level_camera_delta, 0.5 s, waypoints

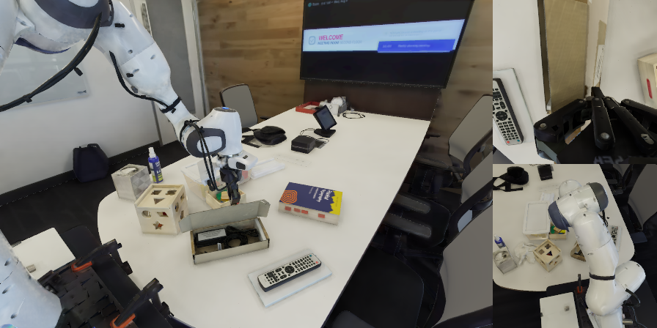R -61 515 684, 1 100 -2, -27 3 96, 0. Camera 648, -1 45 89, 100 3 0

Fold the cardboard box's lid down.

R510535460503496499500
